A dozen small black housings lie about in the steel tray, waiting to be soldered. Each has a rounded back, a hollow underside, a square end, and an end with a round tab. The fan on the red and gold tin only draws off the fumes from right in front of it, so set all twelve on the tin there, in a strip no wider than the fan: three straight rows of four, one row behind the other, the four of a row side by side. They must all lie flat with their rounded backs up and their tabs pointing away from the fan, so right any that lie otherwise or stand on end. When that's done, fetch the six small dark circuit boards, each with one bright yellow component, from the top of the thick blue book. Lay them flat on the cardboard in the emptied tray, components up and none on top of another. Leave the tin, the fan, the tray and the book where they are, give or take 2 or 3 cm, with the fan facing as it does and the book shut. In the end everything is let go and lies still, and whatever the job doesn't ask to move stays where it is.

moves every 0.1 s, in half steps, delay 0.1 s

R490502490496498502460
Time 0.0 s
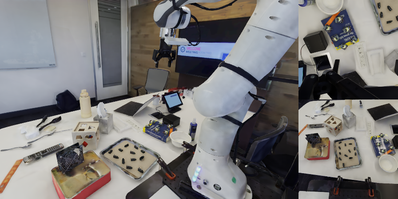C520 R522533474497599511412503452087e571453356

R479506483492498504460
R458512464490496502460
R443516449488496501460
R433520437490496498470
R427522429490498496480
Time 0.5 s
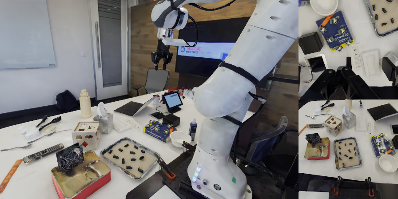C520 R515535469496600508414501449043e570453357

R431520429492500496490
R431520429492502498500
R433520429492502498500
R432520427492502498500
R453514446494502498500
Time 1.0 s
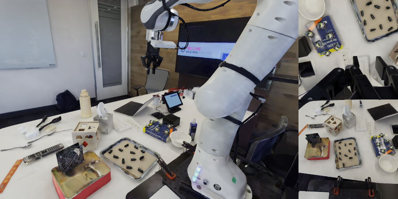C520 R501540458498600505415501448033e569453356

R453516446494502498500
R449518444492502498500
R439522437492502498500
R452516450494502498500
R448520450494502498500
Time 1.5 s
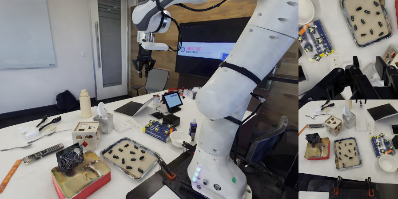C520 R491543448499600502415500447033e567453356

R445522449494502498500
R435526441494502498500
R450520454
R446522455496502498500
R442524453496502498500
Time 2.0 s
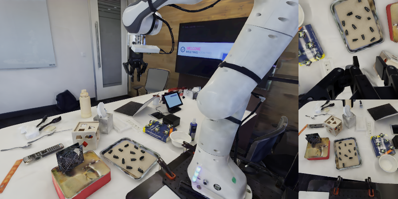C520 R482547439501600499416501446033e565452357

R433528447494502498500
R446522459
R444524459
R440526459496502500500
R432530451494502498500
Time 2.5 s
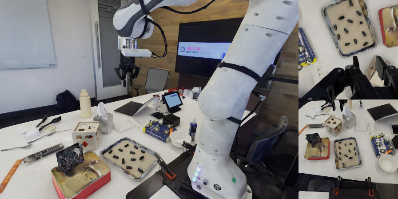C520 R472553431503600497417501445033e561452359

R444522461
R446522467
R449520472496502500500
R451520474
R455518476496502498500
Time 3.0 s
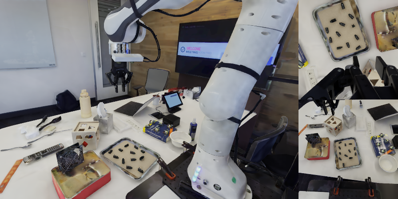C520 R464558423504600495417501444033e556453362

R461514480
R465510486496502498500
R469508489
R474508491496502500500
R474508491
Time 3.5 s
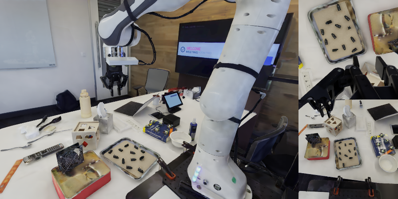C520 R461562420505600494418501443033e553453364

R473508489494502500500
R473506489
R478502491
R482498495
R484496497
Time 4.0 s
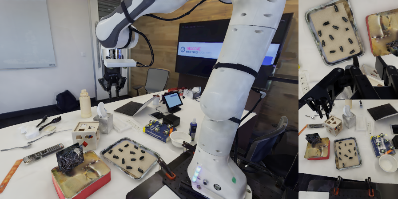C520 R459564419506600493418501443033e551453365

R484494499
R486494499
R488494499
R492498498
hold
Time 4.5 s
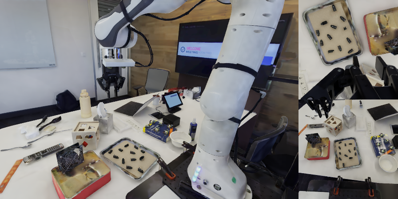C520 R457563419505600492418499443033e550454366

hold
R504500498
R506498498
R506498498
R506498500
R504496500
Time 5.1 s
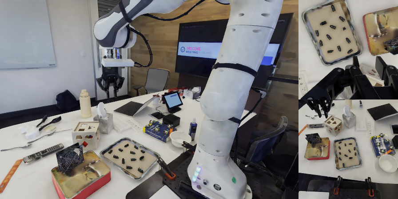C520 R457564418505600492417499444033e550454366

R504496500
R502498500
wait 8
R502512502502492500500
R502526504502486500500
R502554510504478502500
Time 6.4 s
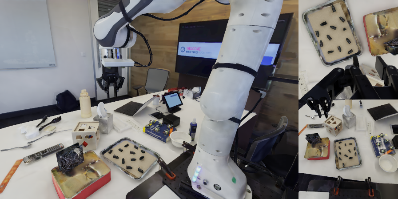C520 R457564418505599491418500443033e549454366

R503582516504472502500
R501606522506472504500
R501616524506474502500
R501618526506476502500
R499616526506476502500
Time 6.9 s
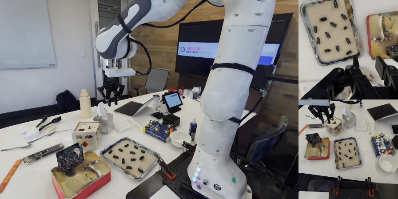C520 R457578420506600493425499434033e544455370

R499614526506476504500
R499614526506476504500
R499588522504480504500
R501586520504480502500
R499590520506480504500
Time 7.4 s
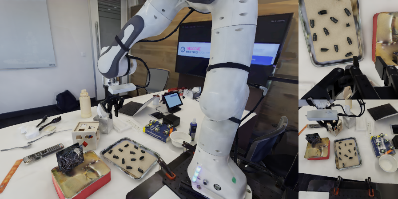C520 R457595422505600493432499427033e536459377

R499600522506478504500
R501584518506482504500
R503590520506480502500
R503594520506480504500
R501602522506478504500
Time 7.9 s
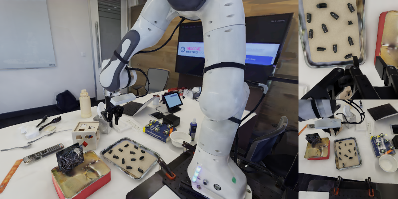C520 R457609424504600495438499422033e529464384

R503584518504480502500
R503590518504480502500
R497592520506478504500
R495602524506476504500
R495586522506480504500
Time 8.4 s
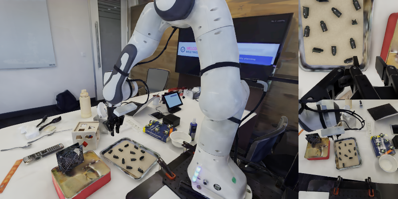C520 R458624425503600496444499417033e522471390

R493592520504480504500
R491596520504478504500
R491604520506476504500
R493588520506480504500
R495586518506480504500
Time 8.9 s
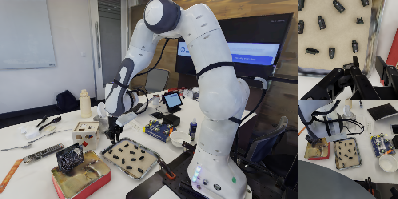C520 R458639426502600497451498413033e515480396

R495578518506480504500
R493572516506480504500
R493566514506480502500
R495558514506482502500
R495550512506482502500
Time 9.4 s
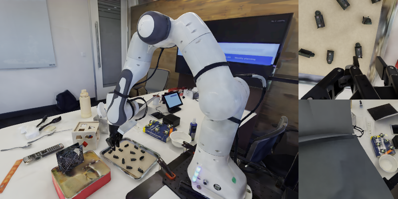C520 R458649427502600497456498410033e510488401

R495542512506482504500
R494538510506482504500
R496536510506482504500
R496534510506482502500
R498534510506482502500
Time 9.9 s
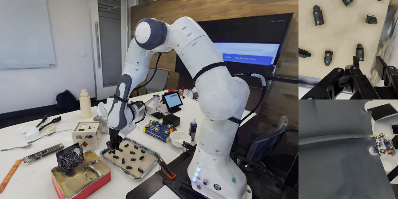C520 R457654427501600497461498408033e508492403

R498530510506484502500
R498524510506486504500
R498520510506486502500
R498516508506488502500
R498514508506488502500
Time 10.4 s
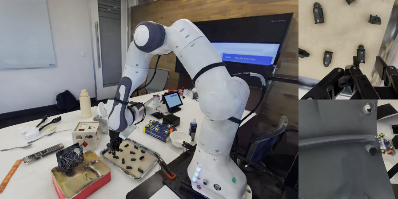C520 R457656428501600498463498407033e507494403

R500514508504490502500
R500512506504492502500
R500510504502494502500
R498506502
hold
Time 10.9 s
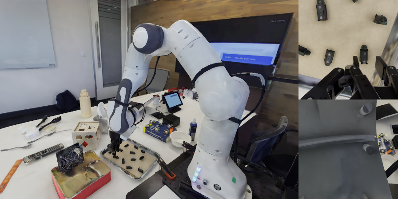C520 R457658429500600500467500405033e507496404

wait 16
R502504500
R500510500
R500516500500502498500
R498522500
R498522500
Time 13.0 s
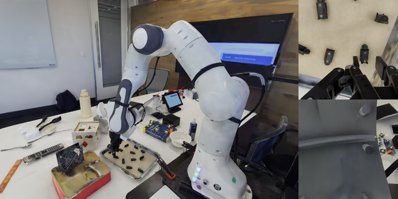C520 R457658429500600500468500405033e506496404

R496526500
R494528502
R492530502
R492530504
R490528504
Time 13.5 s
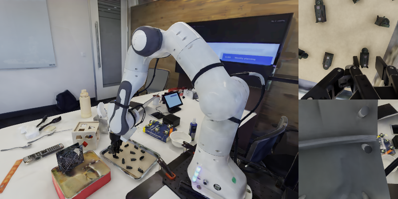C520 R458661428501600499468499405033e506498404

R490526504
R490522504
R490520504
R490520502
R490520502
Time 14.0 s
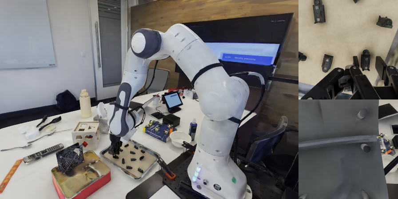C520 R458663428501600499467499405033e505500405

R490520502
R490520502
R490520502
R490520504
R490522504
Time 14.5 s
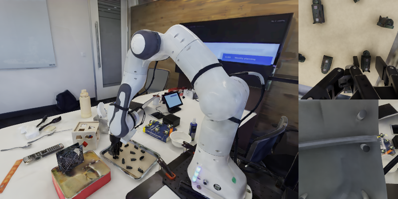C520 R458664428501600499467499405033e505501405

R490522504
R490522502
R490522502
R490522502
R490522502
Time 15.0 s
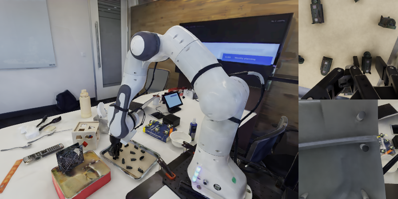C520 R458665428501600499467499405033e504502405

R490522502
R492526502
R492530502
R492532502
R500500500500500500500
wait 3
R500500500500500500466
R500500500500500500466
R500500500500500500470
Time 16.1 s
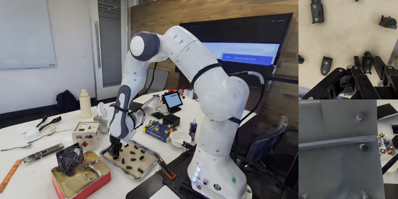C520 R458665429501600499467499405019e504502405

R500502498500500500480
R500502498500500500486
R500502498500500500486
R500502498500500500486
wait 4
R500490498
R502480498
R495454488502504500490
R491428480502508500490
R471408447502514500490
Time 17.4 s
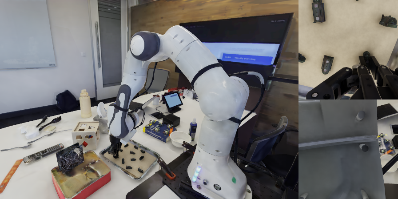C520 R457663429500600499467500406014e504500403

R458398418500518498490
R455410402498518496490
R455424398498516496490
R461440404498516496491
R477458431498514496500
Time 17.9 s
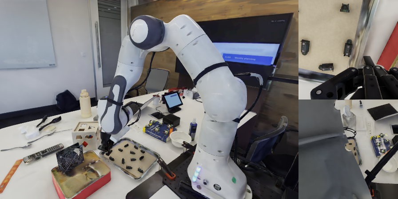C520 R446650414499600500461500408000e503491394

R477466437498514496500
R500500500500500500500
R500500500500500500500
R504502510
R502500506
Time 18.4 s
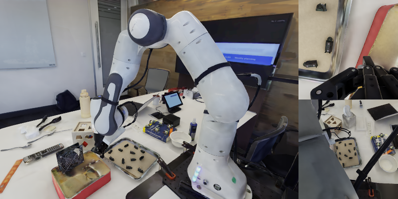C520 R443648408499600500459500409000e502488388

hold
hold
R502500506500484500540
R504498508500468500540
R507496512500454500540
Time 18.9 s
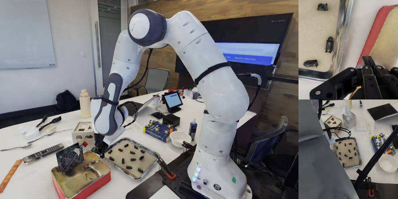C520 R444648408499600500464500407012e503488389

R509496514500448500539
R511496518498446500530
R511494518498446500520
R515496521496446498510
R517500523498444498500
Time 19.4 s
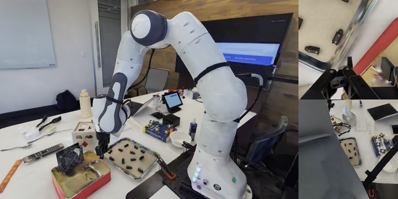C520 R445648412499600501496501400052e505488394

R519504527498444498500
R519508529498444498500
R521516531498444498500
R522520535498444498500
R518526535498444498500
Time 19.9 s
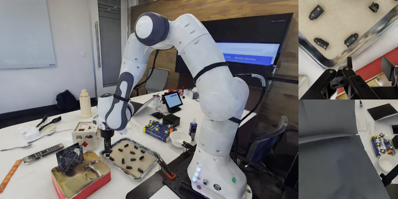C520 R450649418499600501531501405051e509489400

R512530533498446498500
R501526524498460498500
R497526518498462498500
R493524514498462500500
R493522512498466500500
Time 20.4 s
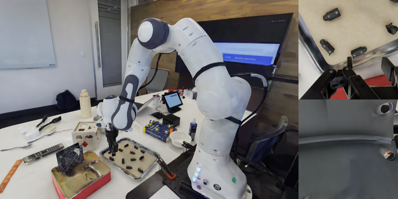C520 R454653423500600501556501417051e511493406

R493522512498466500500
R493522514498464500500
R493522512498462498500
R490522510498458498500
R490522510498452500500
